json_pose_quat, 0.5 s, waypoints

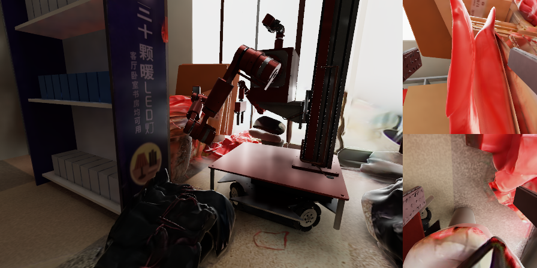R 314 -406 380, 0 -1 -100, 3 -100 1, 94. L 491 -46 550, 47 -87 -14, -6 13 -99, 94. Camera -194 1065 626, 49 -84 -22, -86 -51 1
{"right": {"position": [0.314, -0.406, 0.380], "rotation": [0.003, 1.000, 0.015, 0.000], "gripper": 0.094}, "left": {"position": [0.491, -0.046, 0.550], "rotation": [0.161, -0.184, 0.733, -0.635], "gripper": 0.094}}

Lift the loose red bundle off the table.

{"right": {"rotation": [0.003, 1.000, 0.015, 0.001]}, "left": {"position": [0.505, -0.068, 0.546], "rotation": [0.162, -0.178, 0.732, -0.637]}}
